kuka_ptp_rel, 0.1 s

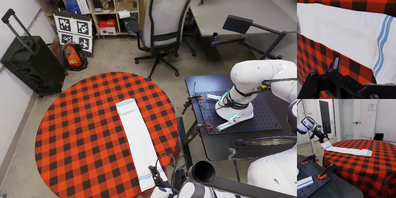R joints 88 60 -47 -104 0 133 32, 504 322 79, 32 -59 -74, -22 71 -67, 87. Camera 528 390 896, -4 -53 -84, -100 8 0

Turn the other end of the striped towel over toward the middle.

PTP_REL {A1 0.11, A2 -0.09, A3 -0.01, A4 -0.38, A5 0.01, A6 0.26, A7 0.02}
GRIP(83.7)
